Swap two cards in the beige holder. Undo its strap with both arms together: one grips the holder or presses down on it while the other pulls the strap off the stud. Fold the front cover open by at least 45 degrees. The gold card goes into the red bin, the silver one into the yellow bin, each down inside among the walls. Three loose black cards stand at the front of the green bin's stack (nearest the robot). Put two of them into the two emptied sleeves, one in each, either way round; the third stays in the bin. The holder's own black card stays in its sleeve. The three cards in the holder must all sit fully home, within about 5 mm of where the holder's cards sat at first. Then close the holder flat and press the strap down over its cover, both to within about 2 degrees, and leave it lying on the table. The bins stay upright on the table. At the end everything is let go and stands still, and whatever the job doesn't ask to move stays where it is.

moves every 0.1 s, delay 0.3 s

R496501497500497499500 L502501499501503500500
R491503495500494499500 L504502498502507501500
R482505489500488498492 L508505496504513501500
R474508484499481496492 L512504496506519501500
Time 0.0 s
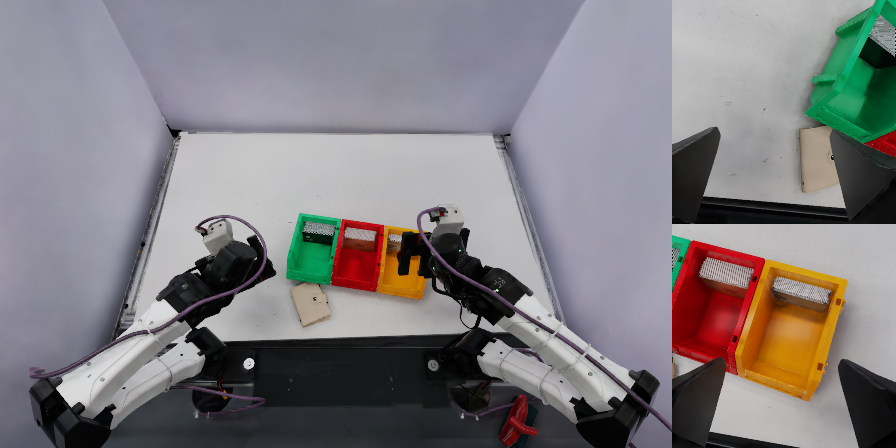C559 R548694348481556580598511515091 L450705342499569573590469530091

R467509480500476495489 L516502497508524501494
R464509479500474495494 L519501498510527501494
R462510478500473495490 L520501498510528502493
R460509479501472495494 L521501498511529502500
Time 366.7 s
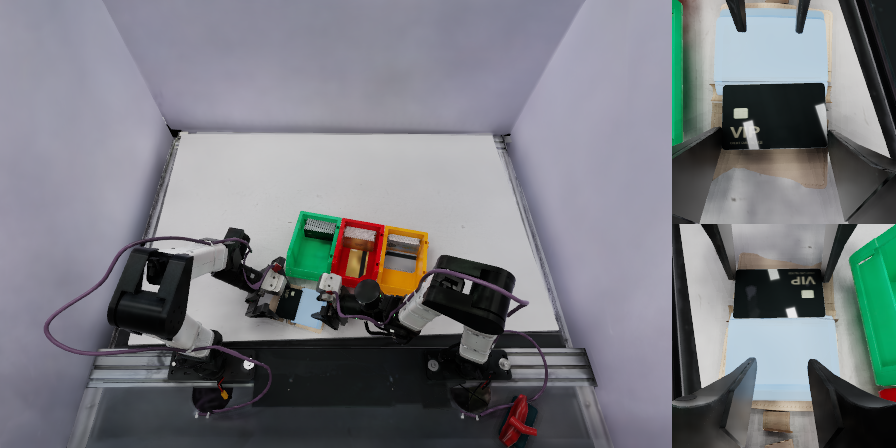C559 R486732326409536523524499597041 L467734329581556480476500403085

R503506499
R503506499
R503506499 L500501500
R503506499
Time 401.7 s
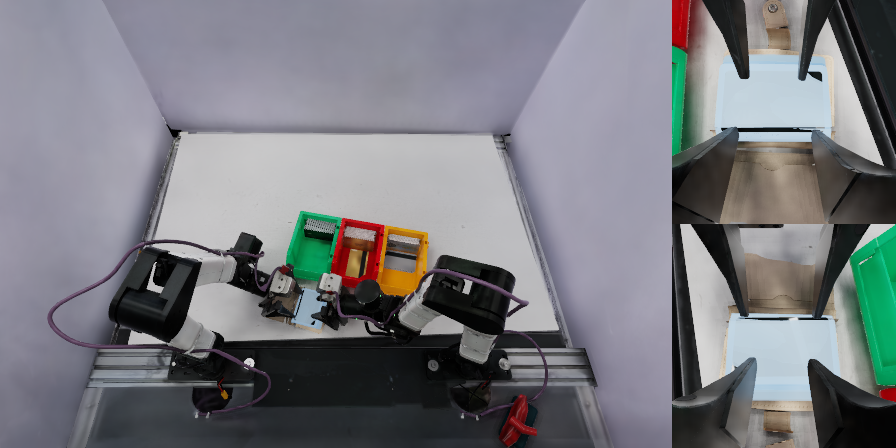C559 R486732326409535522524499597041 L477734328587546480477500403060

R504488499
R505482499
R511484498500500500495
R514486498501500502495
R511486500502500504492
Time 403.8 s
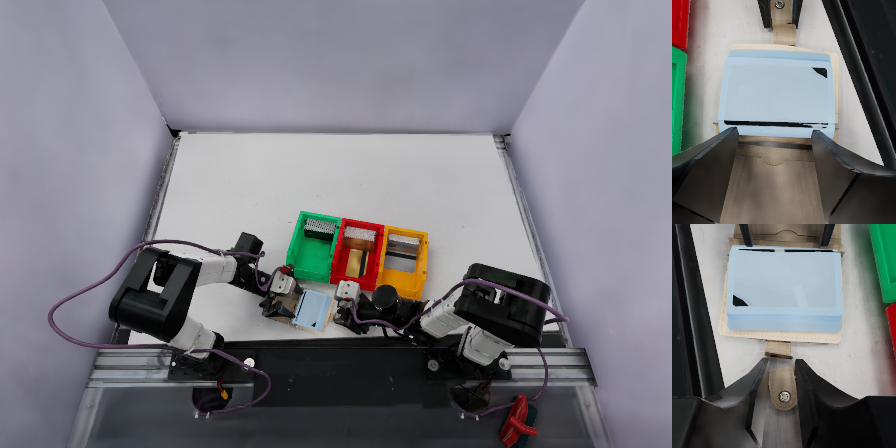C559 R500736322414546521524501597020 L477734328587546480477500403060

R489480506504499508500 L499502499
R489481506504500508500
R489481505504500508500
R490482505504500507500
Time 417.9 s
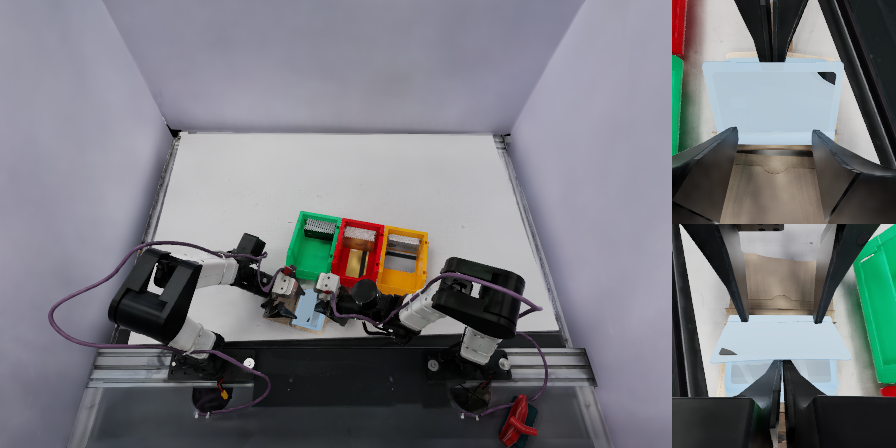C559 R486731326411539523525499597000 L478734327586546479476500403060

L483487504500498502500
L478485503501498504500
R498496501 L469482502501496509511
R496493501 L462480502502495513511
R497493501 L467487499501496513508
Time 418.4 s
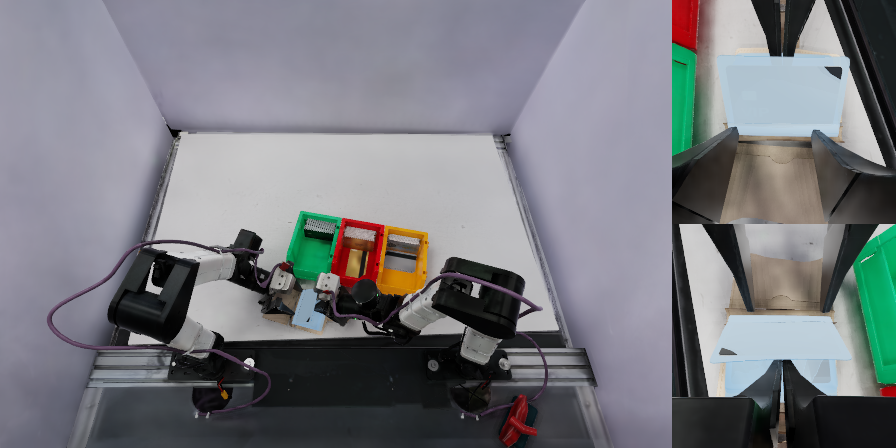C559 R486731326411539523525499597000 L476732329586546480478500402060

R496491501500500499500 L464489496500496515510
R495489502 L461490494498495517509
R493486502500500499500 L460489497499495517507
R490483503500500499500 L459486499500494517507
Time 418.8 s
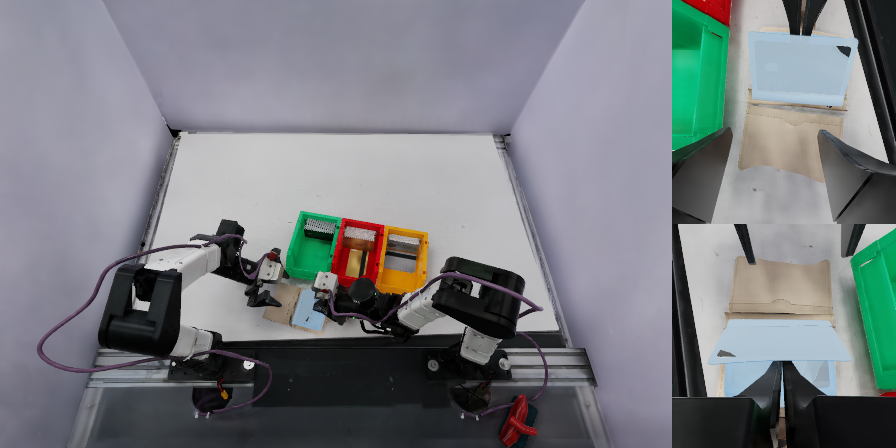C559 R485731326412541523525499597000 L467725333584553488485502401073

R488482502500500497500 L460487497499495518507
R483484503499500496500 L463490495498496516508
R481486503499500495500 L468491494498497515500
R480492502499500494500 L477497491498499511500
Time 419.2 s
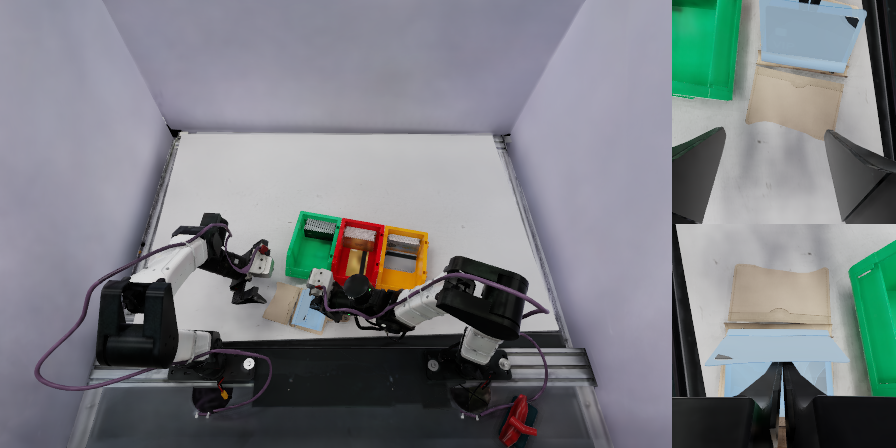C559 R482728328412542523525500597000 L456720336577564496494502400086

R481500501499500493500 L485500490498500508500
R489508498498500493500 L490501491498501506500
R492514498498500492500 L492501493499501504500
R494513498498500494500 L493501495500501504500
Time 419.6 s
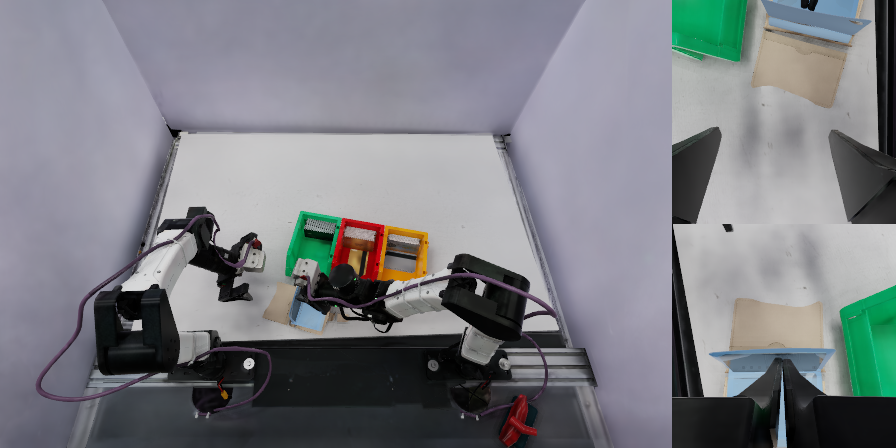C559 R474722330413543523525499597000 L450717336571571498497501400089

R490508499499500495500 L494501496500501504500
R491505498 L495500496500500503500
R493504497 L496500497
R493505497 L498500498
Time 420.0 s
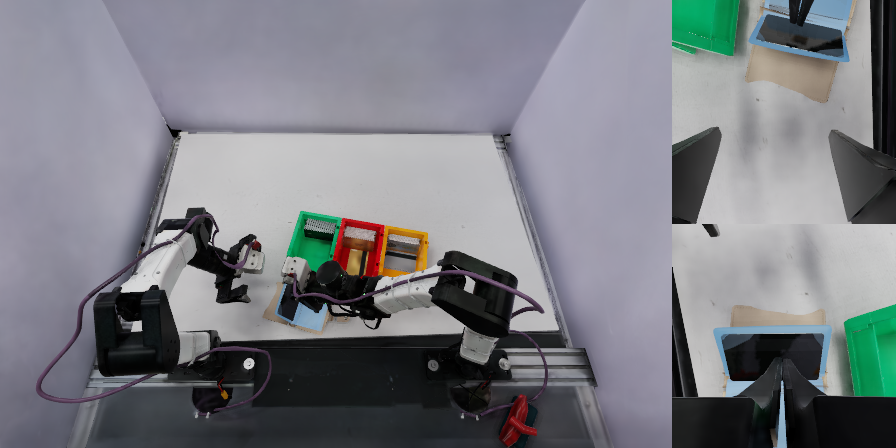C559 R471725331415549522525500597000 L449717335569572497496500400089

R492505498
R491505498500500498500
R492503498
R495502497
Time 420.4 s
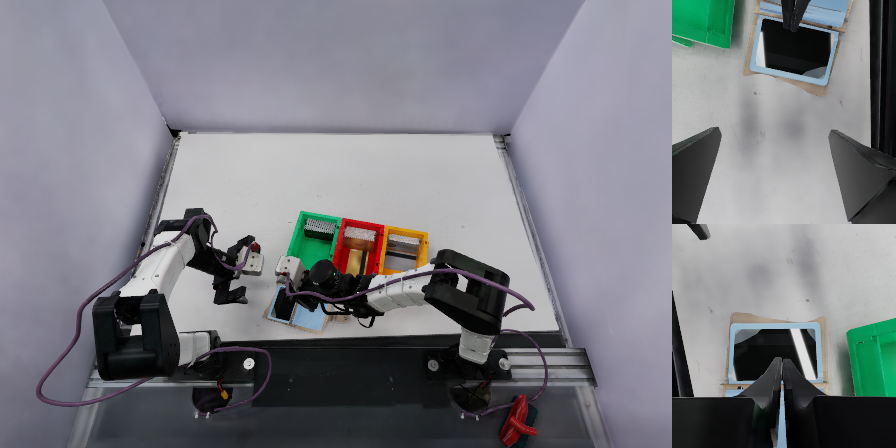C559 R469726332416550522525500597000 L448717335568573498496500400089

R498501496
R500502496
R500502496
R499501496
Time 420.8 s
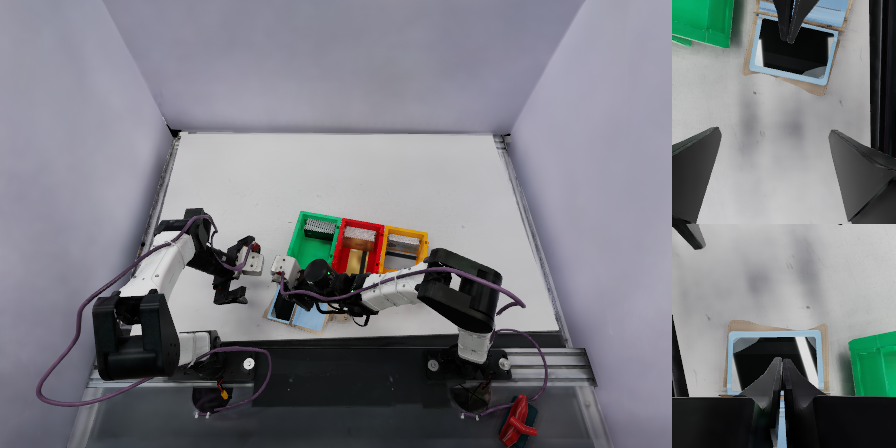C559 R466727332416550522525500597000 L448717335568574498496500400089

R499501496
R500501498
hold
hold
hold
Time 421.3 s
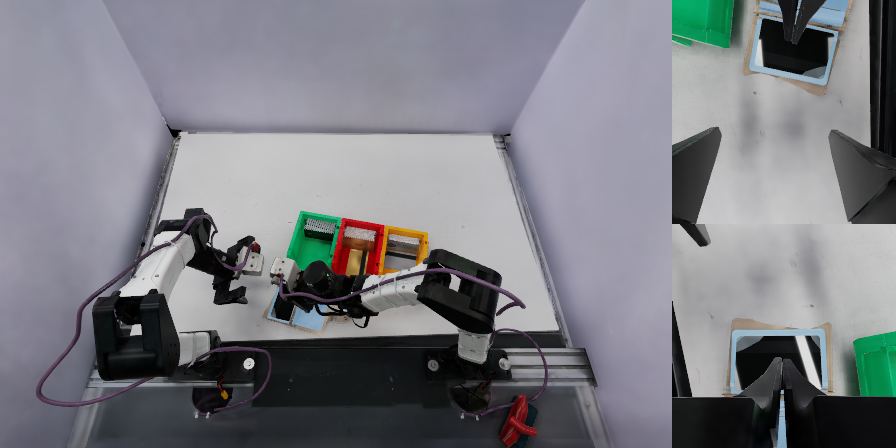C559 R466727331417551521525500597000 L448717335568574498496500400089

R505498499500500500507
R511495498501500501507
R520493495501500503511
R530491493501500504508
R535488492502500508520 L506503499500502497500
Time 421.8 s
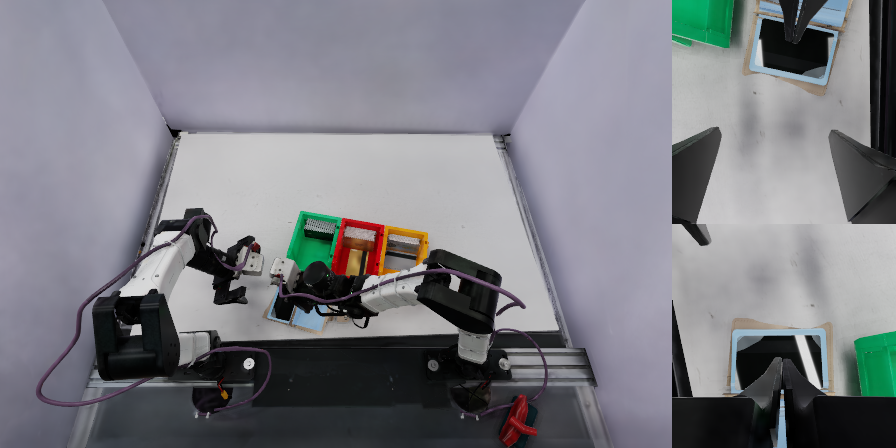C559 R466727331417551522525499597003 L448717335568574498496500400089

R534483494504500512515 L512504497499503494500
R533485494504499514524 L524508494498506488500
R532488495504500514514 L534511493498509483500
R523489498504499514514 L543513492498511478500
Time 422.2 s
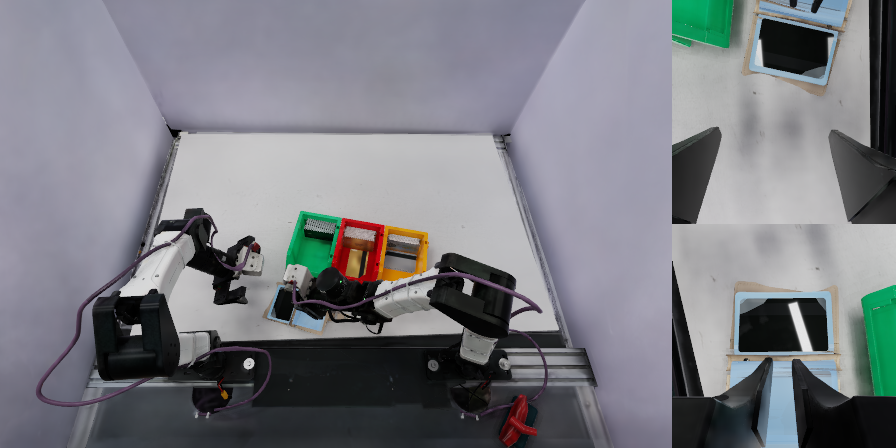C559 R476730327418553521525500597020 L448717334568573497496500400089

R514490498504498513505 L547513493500511475500
R504487500504498512500 L537507499502508479500
R499491501503498510500 L536505501503507480500
R498498501502498507500 L535504503503506481500
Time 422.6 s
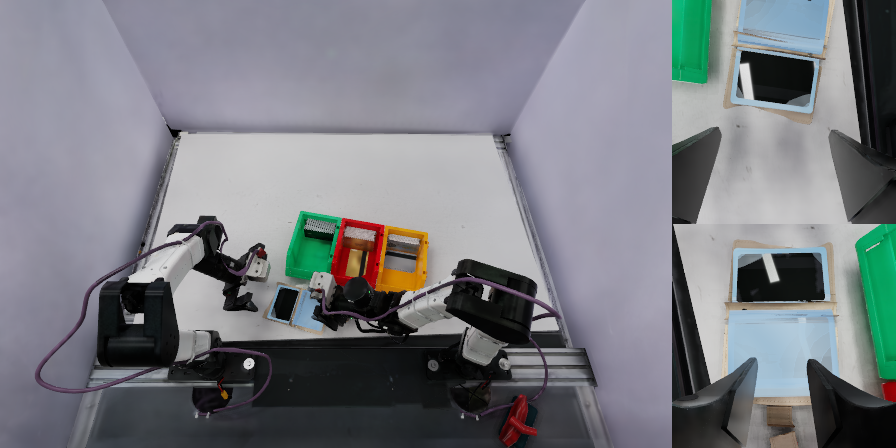C559 R488732325415547524526499596042 L458723330577562486486494401089

R500502500501498505500 L529504500502505484500
R503503499501498503500 L527506500502503489500
R504498499501498503500 L524506502502500492500
R503496499501498503500 L525507501502499494500
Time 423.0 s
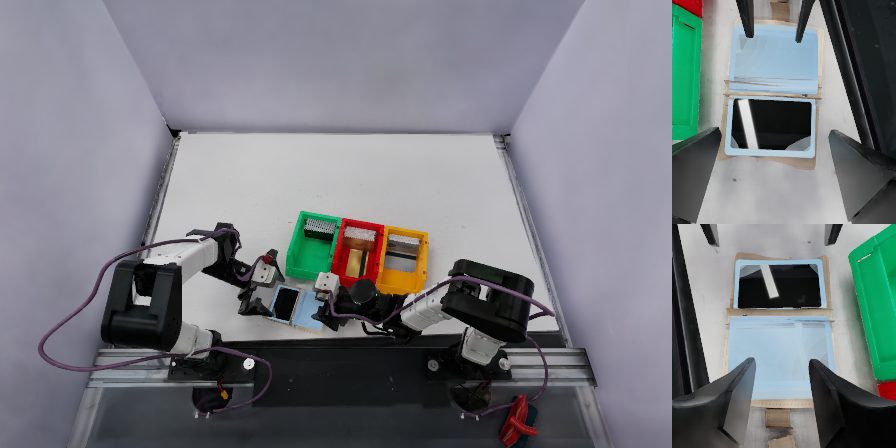C559 R486731325412542524526499596042 L467726328584550479477497403089

R503497499501498503500 L520503503502498495500
R504498499500498503500 L517500507502497496500
R503498499 L515498508502498496500
R501498500 L515500505501499496500
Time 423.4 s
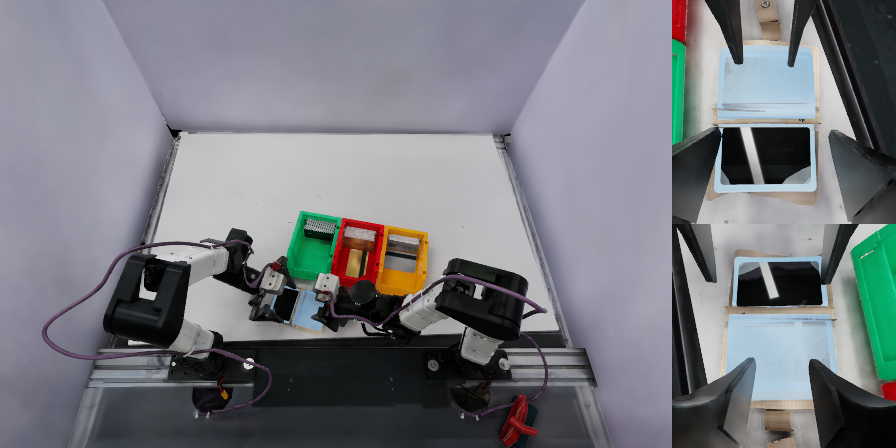C559 R487731325412541524526499597042 L473729325585547477476497403089

R500497499 L513501502501499496500
R500499499 L511500502501499496500
L510501503501499496500
L509502504501499496500
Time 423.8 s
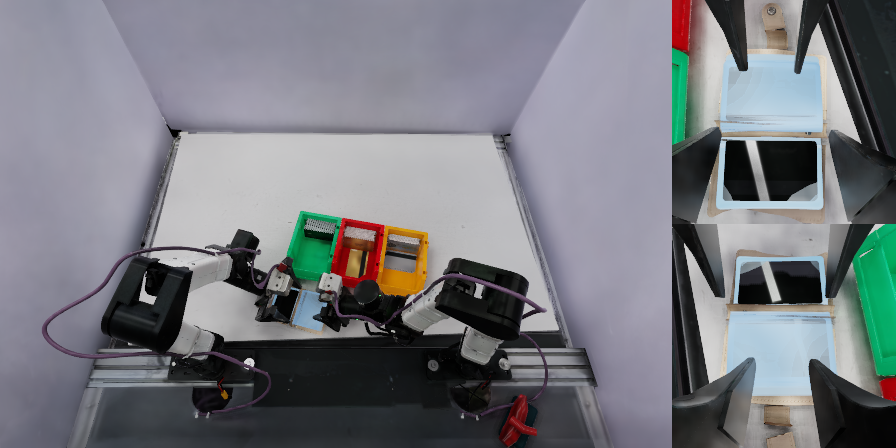C559 R487731325411539523525500597042 L476730326586547479477498403089

L507502503501500497500
L506501502501500497500
L505500502
L504500501
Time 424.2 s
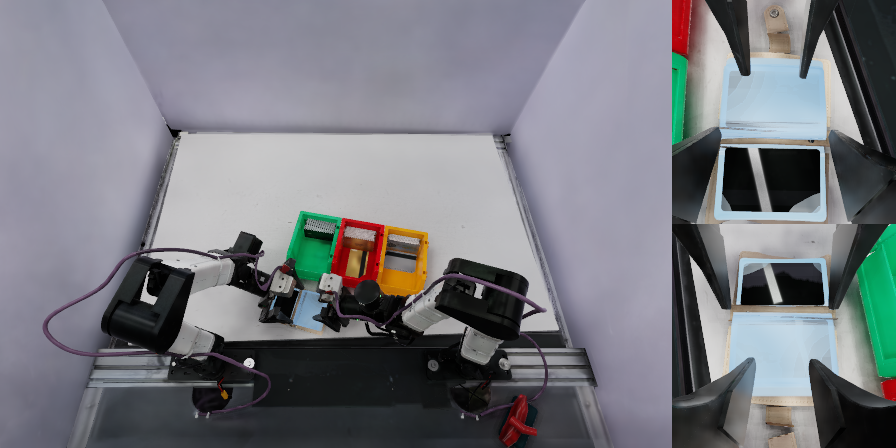C559 R487731325411539523524500597042 L477732326586546480478499402089

L504500500
L504500500
L503500499
L502499499
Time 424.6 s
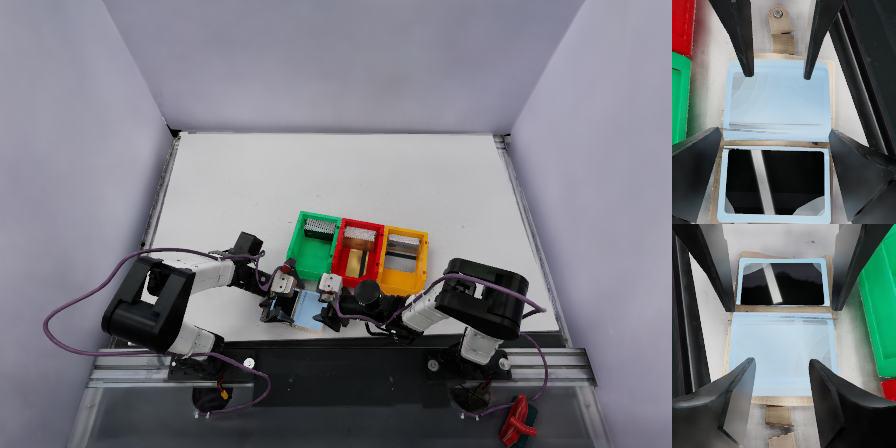C559 R487731325411539523524500597042 L477732327587546481479500402089

L501498499
hold
hold
hold
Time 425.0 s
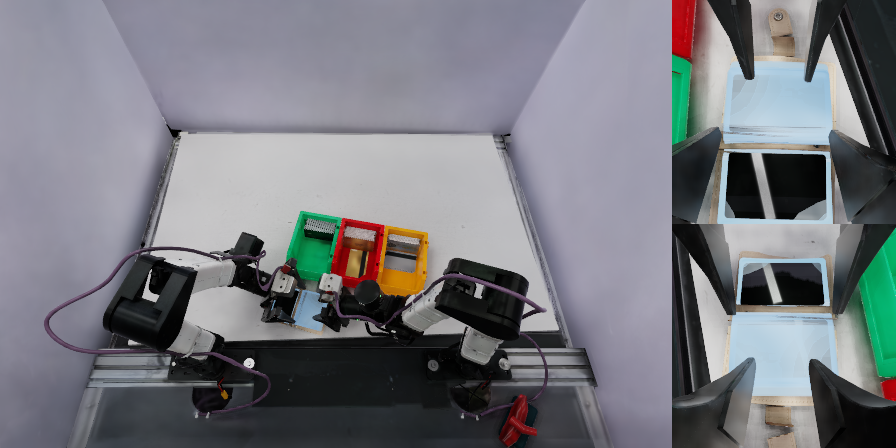C559 R487731325411539523524500597042 L478732327587545481478500402089

hold
R500502501 L501501500
R500504501 L502502499
R500507501 L503503499500499500500
R500509501 L503503500500498500500
R500510501 L503503501
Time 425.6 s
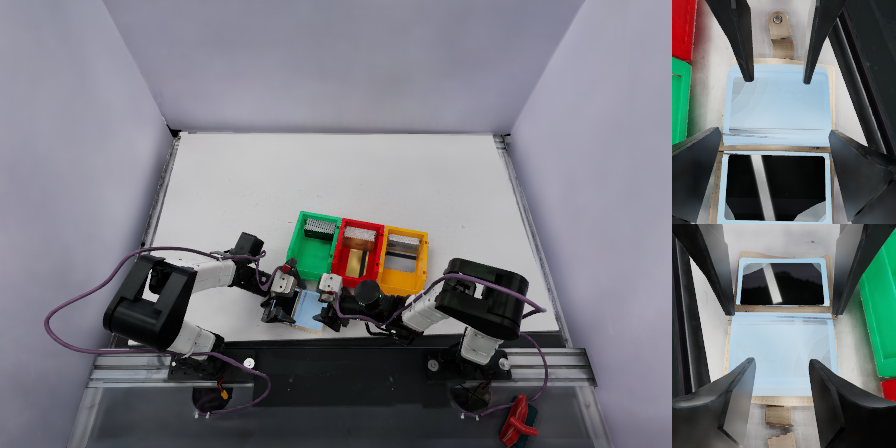C559 R487731325411539523525500597042 L478732327587544480478500402089

R499508501 L504502503501497500500
R499506501 L503500504
R499508500 L502499505
R500508499 L501499505
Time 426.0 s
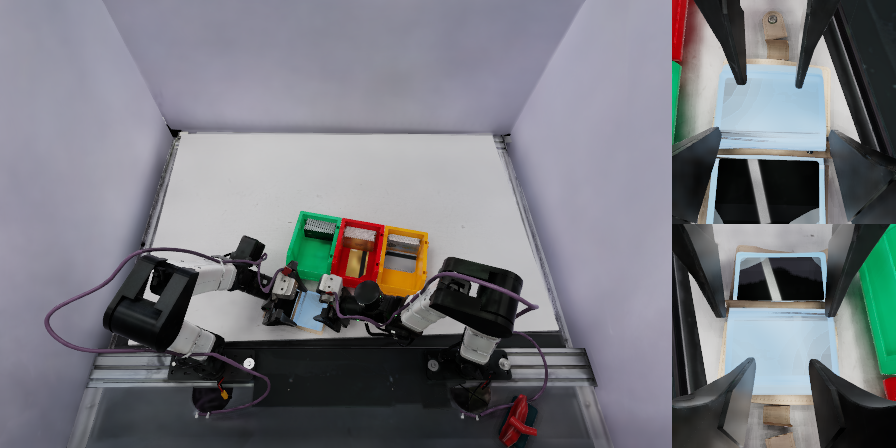C559 R488732325411539523525500597042 L479733325588544480479498402089

R501508499 L501499505503499501500
R502508499 L500499504503500501500
R502508498 L500500504
R502508498 L499500503
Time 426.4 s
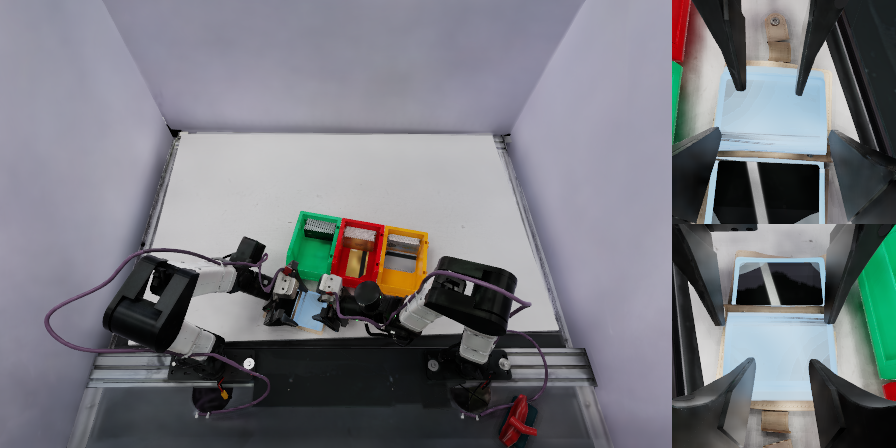C559 R487732326410537523525499597042 L480733326588543481480498402089

R502508499 L499501503
R502508499 L499501503
R503508498499500497500 L499501503
R503507498499500497500 L499501502
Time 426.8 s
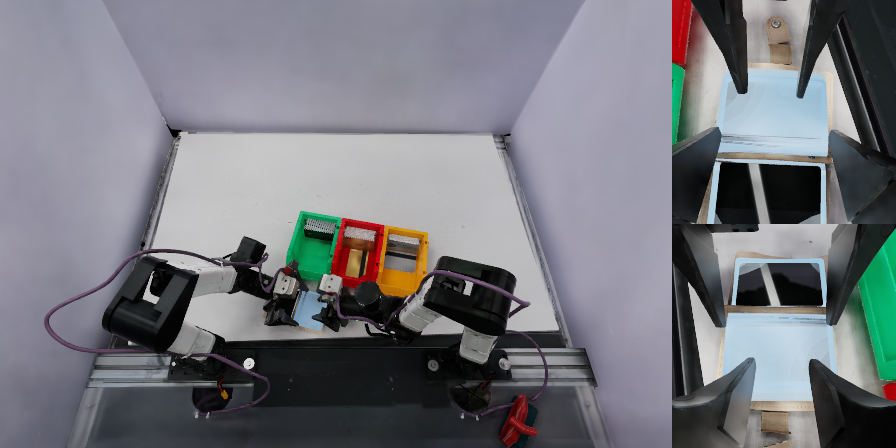C559 R487732326410536523525499597042 L480733326588543481480499402089

R503507498499500497500
R503507498499500497500
R503507498499500497500
R503507498499500497500
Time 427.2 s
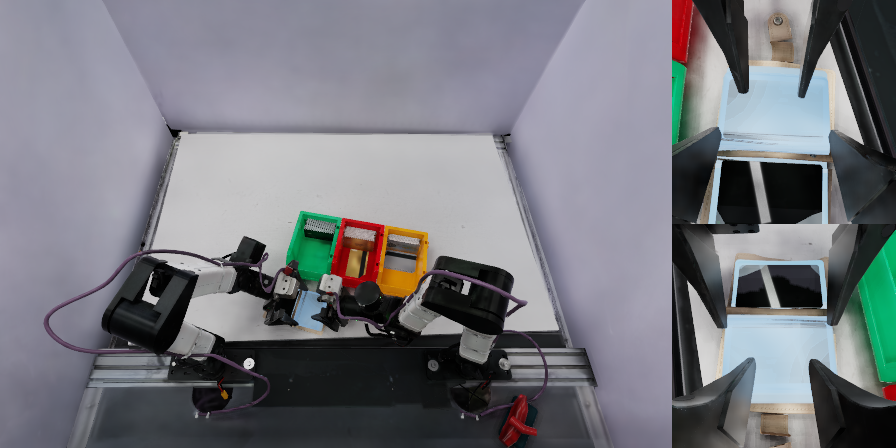C559 R486732326410536523525499597042 L480733326588544482481499402089

R503507499499500497500
R503507499499500497500
R503507499499500497500
R503506498499500497500 L501500501
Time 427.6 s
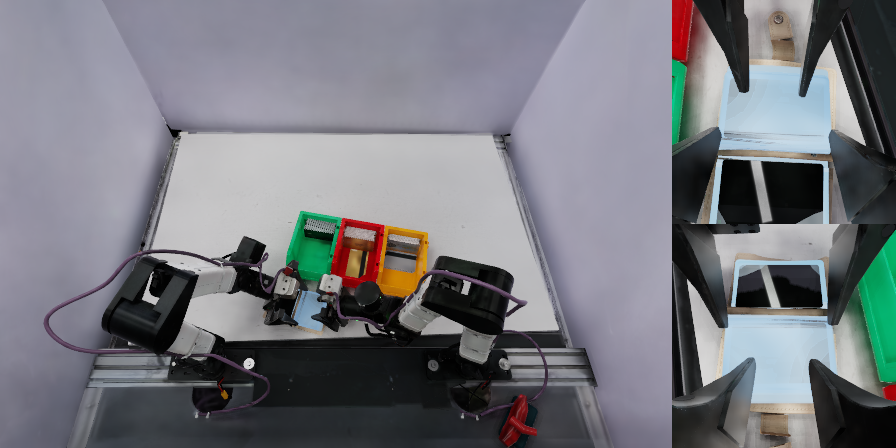C559 R486732326410536523525499597043 L480733326588544482480500402089

R503506498499500497500 L501501501
R503506499499500497500 L501502501
R503506499499500497500 L501503501
R503506499499500497500 L501504501
R503505499 L501504501
R502505499 L501504501
R502505499 L501504501
R502505499 L501504501
R503505500 L501503501
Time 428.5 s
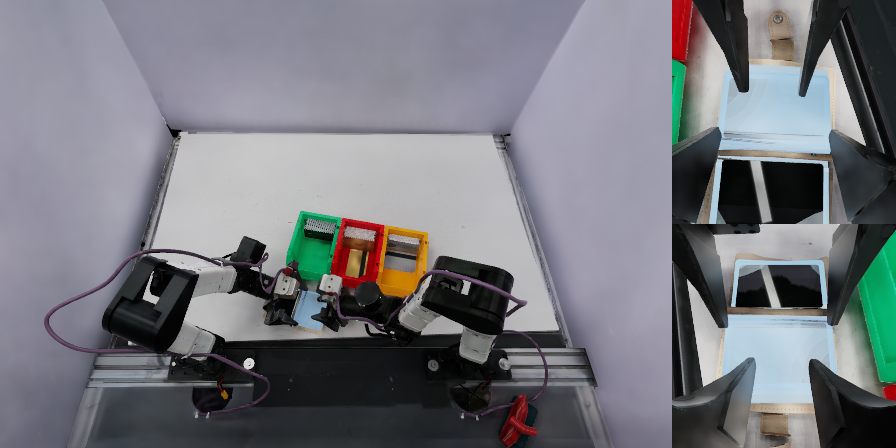C559 R486733326410536523525499597043 L480733326588544482480499402089

R503504500 L501503501
R502505499 L501503501
R502505498 L501503501
R502504499 L501503501
R502505499 L501503501
R502505499 L501501501
R502505499 L500499501
R503504500 L500498501500501500500
R503504500 L500497501500502500500
R502505499 L499498501
R502505499 L498501499499503500500
R502505499 L498504496498502500500
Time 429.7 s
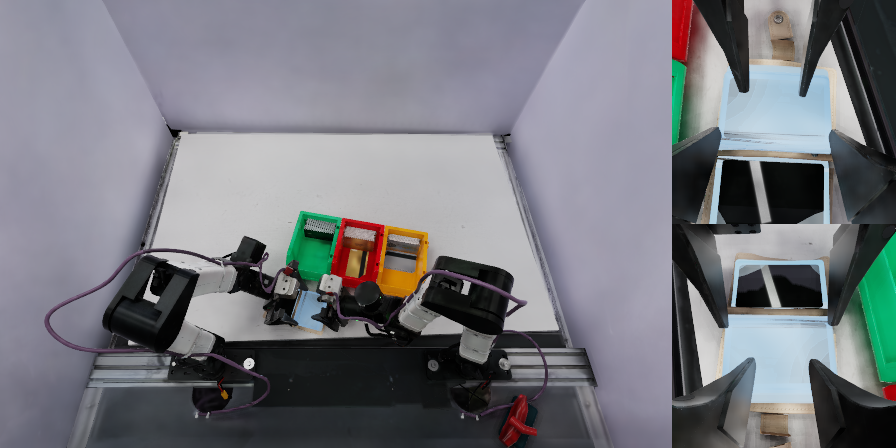C559 R486733326410536523525499597043 L480733327588544482480500402089

R502505499 L498505496498502500500
R502505499 L499504496
R502505499 L499504496
R503505499 L499503496
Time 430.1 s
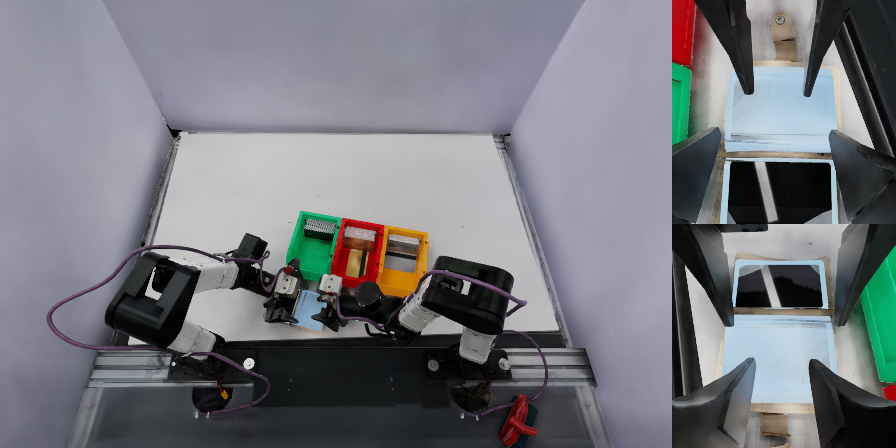C559 R486733326410536523525499597043 L480733327587545480477502403089

R502505499 L499503496
R502505499 L499503496
R502505499 L499503496
R502505500 L499503496
R502504500 L499503496
R502504500 L499503496
R502505499 L499503496
R502505499 L498499496
R502505499 L498496496
R502505499 L499493496
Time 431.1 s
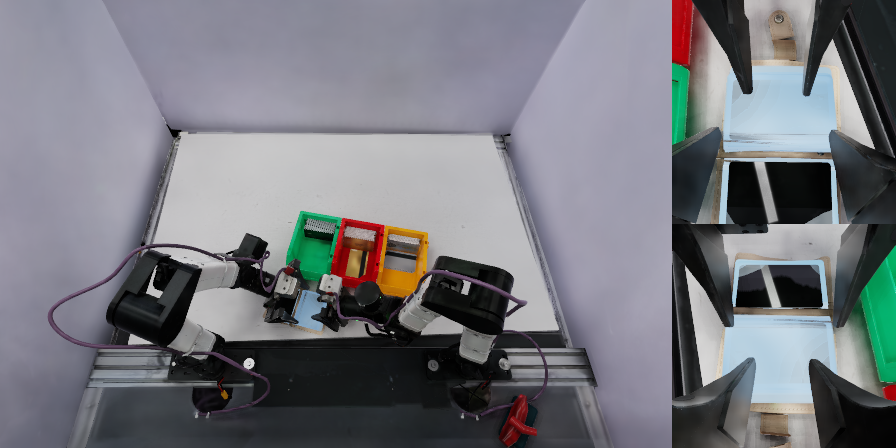C559 R486733326410536523525499597043 L480733327587545480477501403089

R502504499 L499489497498499500500
R502505499 L499489499
R503505500 L500490500
R503505500 L500496500
R503505499 L500500499
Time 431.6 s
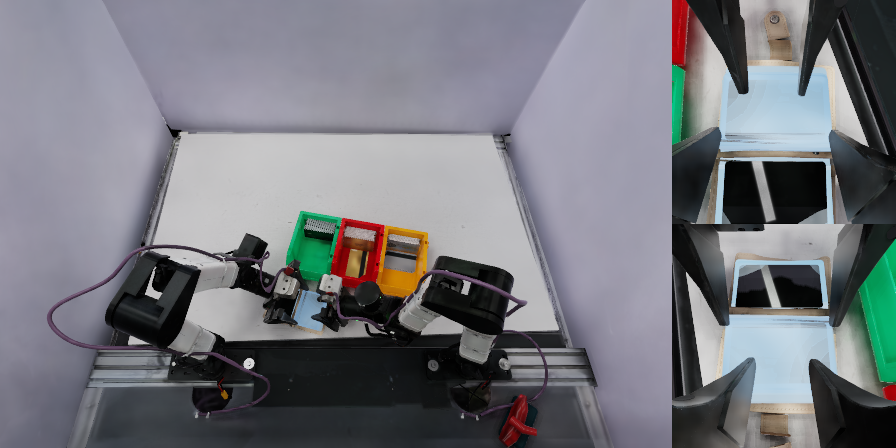C559 R486733326410536523525499597043 L480732326587545479476501403089

R502505499 L500502499
R502504499 L500504499498498500500
R502505499 L499505499498498500500
R502505499 L499505498498498500500
R502505499 L499505496497498500500
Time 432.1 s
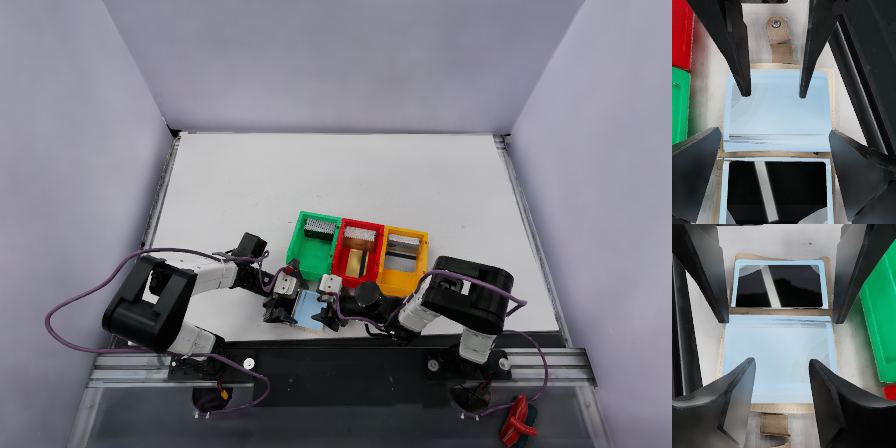C559 R486733326410536523525499597043 L480732327587545480476502403089

R503505500 L498505495497498500500
R502505499 L498505495496498500500
R502505499 L498504495496499501500
R502505499 L498503496497499500500
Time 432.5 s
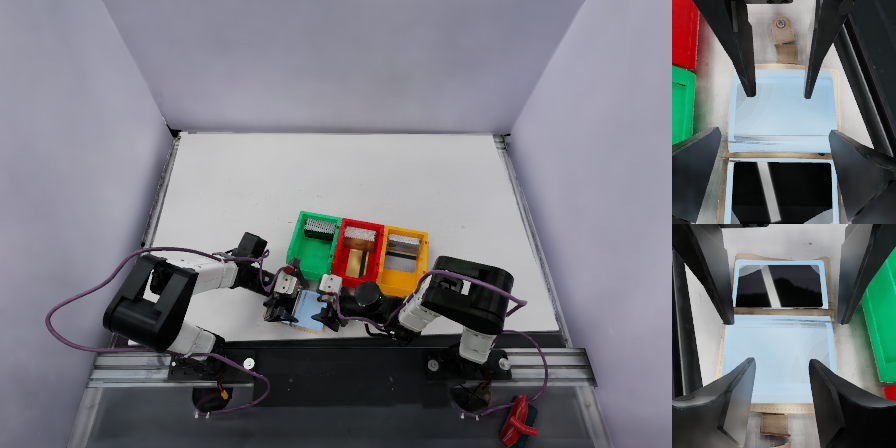C559 R486732326410536523525499597043 L480732328587545481477503403089

R502505499 L499501497
R502505499 L499501498
R502505499
R503505499 L501498502
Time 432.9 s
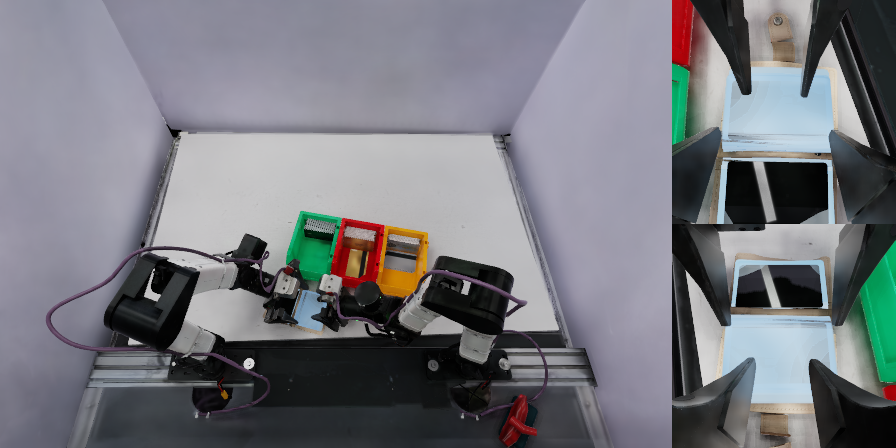C559 R486733326410536523525499597043 L480733326587545480478500403089

R503505499 L501498501
R502505499
R502505499
R503505500
R503505500 L500499500
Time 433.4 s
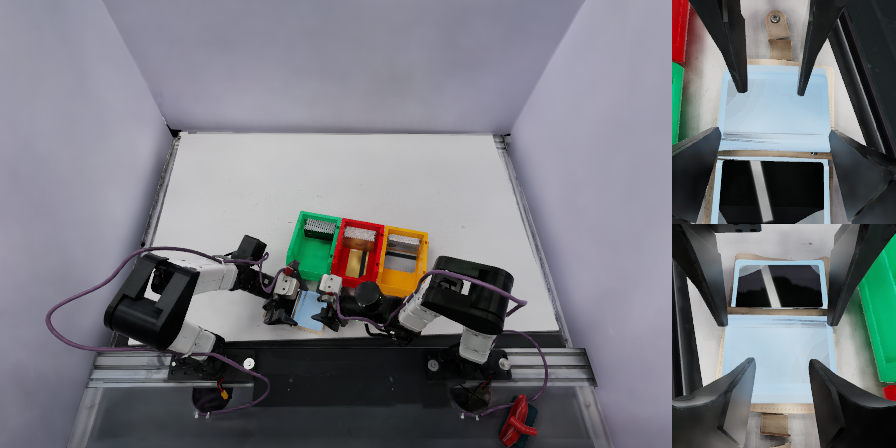C559 R486732326410536523525499597043 L479733326587545480478499402089

R502505500 L500500501
R502505498 L500501501
R502505498
R502505499 L501502500
R503505500 L501502500
R503505500 L501502500
R502505499
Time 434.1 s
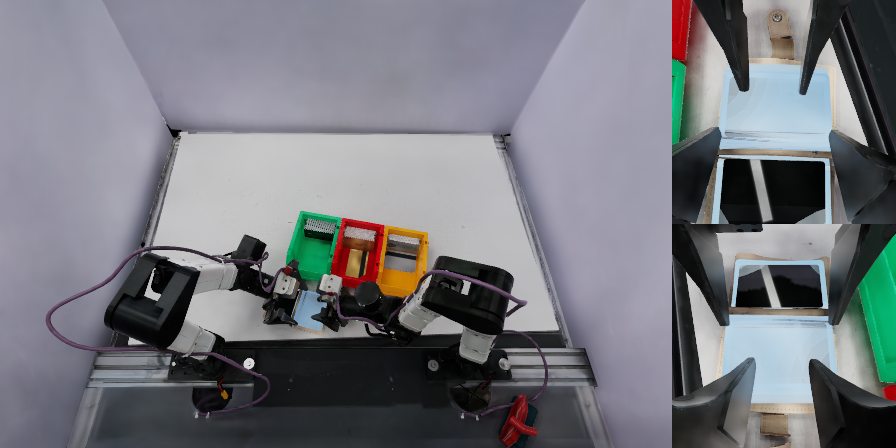C559 R486732326410536523525499597043 L479733326587545481479499402089

R502505499
R502505499
R503505499
R502505499
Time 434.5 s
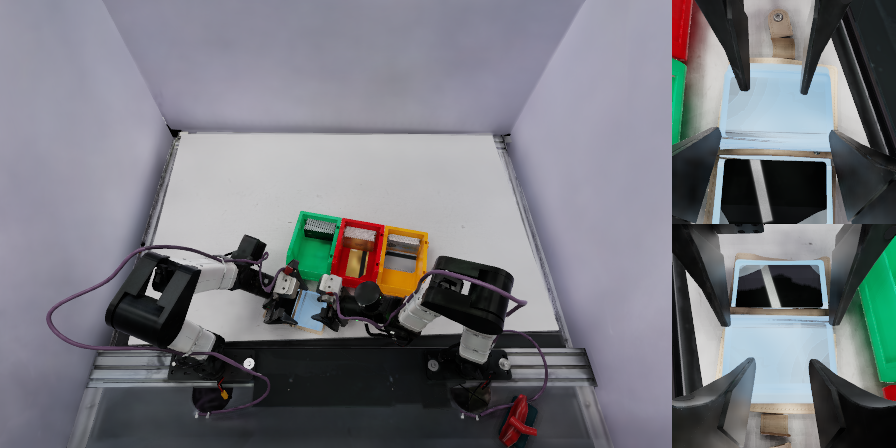C559 R486732326410536523525499597043 L479734327588544481479499402089

R502505499
R502505499
R502505499
R503505500 L500501499501502500500
R503505500 L499501499501503500500
R502505499 L500502499501503500500
R502505498 L500502499501503501500
R502505499
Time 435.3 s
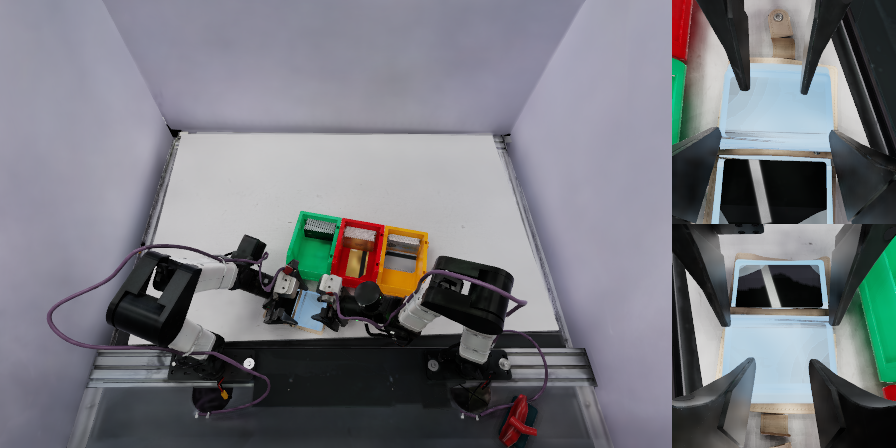C559 R486733326410536523525499597043 L479734327588544481479499402089

R503505500
R503505500
R502505499
R502505499
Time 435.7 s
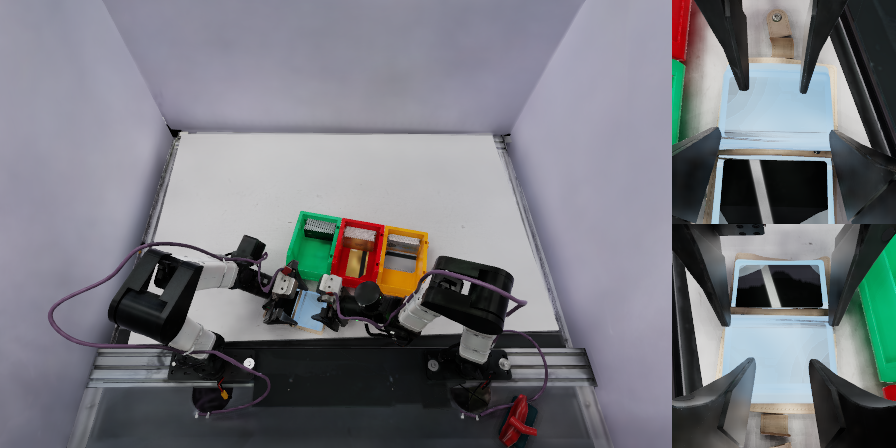C559 R486733326410536523525499597043 L479734327588543480478500402089

R502505499
R502504499
R502505499
R502505499 L499501500
R503505500 L499501500500503502500
R503505499 L499501499500503502500
R502504499 L499501499500503502500
R502505499 L498502499500502502500
R502505499 L498502499
R503504500 L498502500
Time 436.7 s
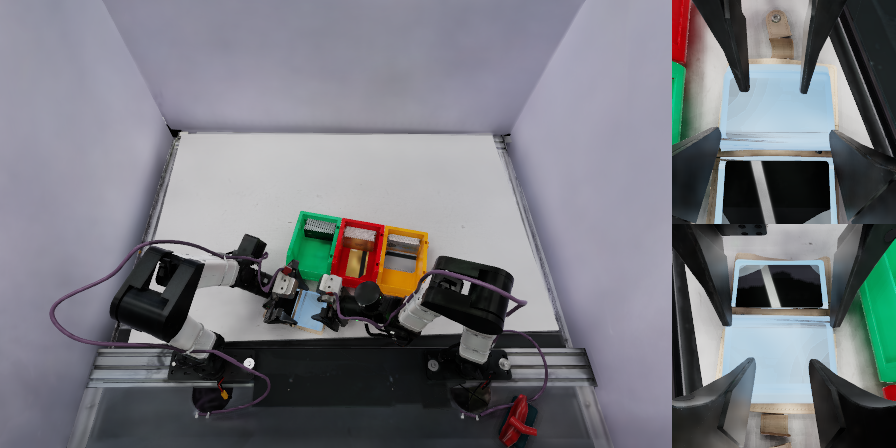C559 R486733326410536523525499597043 L479734327588543479476500403089

R502505499 L499501499
R503505500 L499501500
R502504499 L499501500
R502504499 L498501500
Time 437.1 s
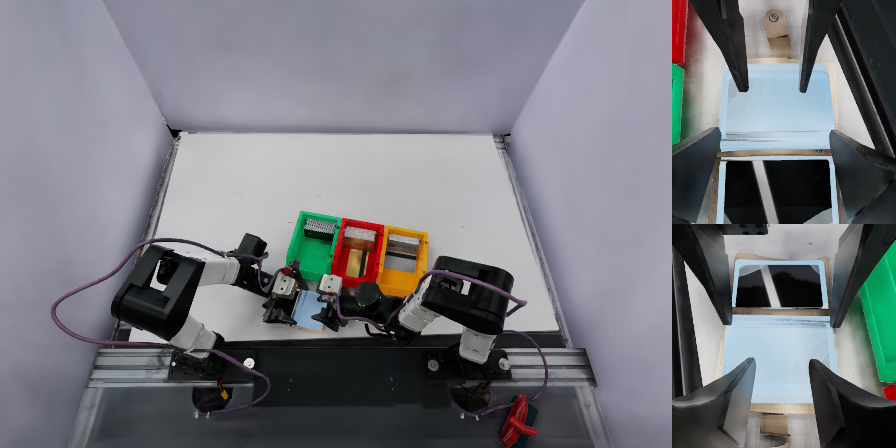C559 R486733326410536523525499597043 L479734327587543477474501403089

R502505499
R502505499
R503504500 L499501499500499501500
R502504499 L499501499500497501500
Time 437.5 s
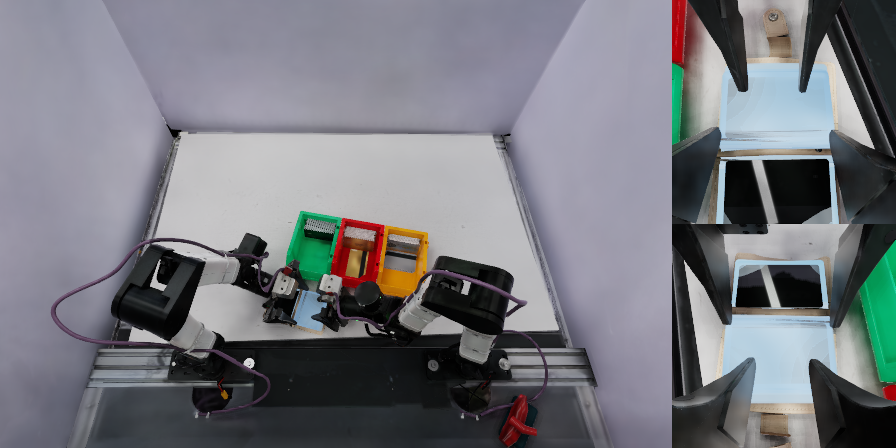C559 R486733326410536523525499597043 L479734327587543477474501403089

R502505499 L498501499
R502505499 L498502499500497501500
R502505500 L499502499
R503504500
R502504499
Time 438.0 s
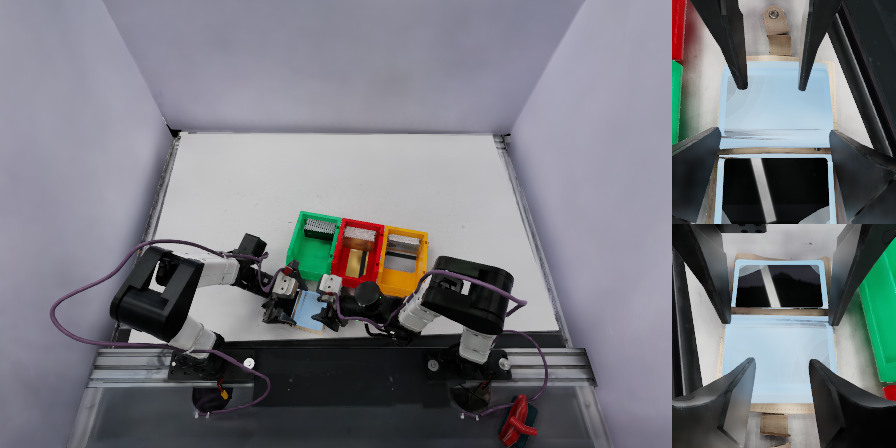C559 R486733326410536523525499597043 L479734326587545478476500403089

R502505499
R502505498
R502505499
R502505499
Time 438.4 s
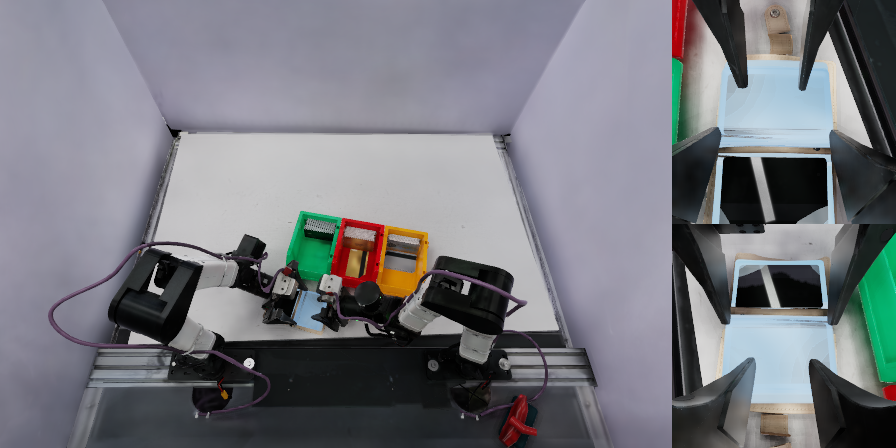C559 R486733326410536523525499597043 L479734326587544479477500403089

R503505500
R503504500 L500500499
R502505499
R502505498
R502505498 L500500499
R503505500 L501500499
R503505500
R502504500
R502505499
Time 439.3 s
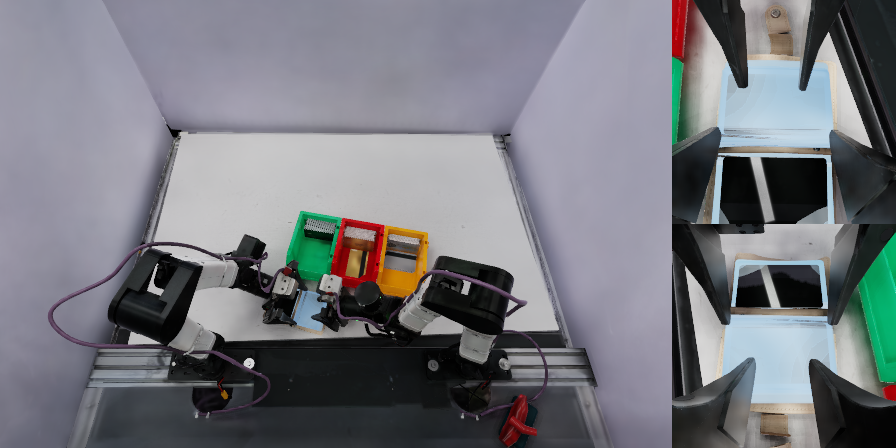C559 R486733326410536523525499597043 L479734327587544480478500403089

R502505499
R502505499
R502505499
R502504499
R502505499
R502505499
R502505499 L501499499
R502505499
R502505499 L501498499
R502505499 L501498500
R503504500 L501498500
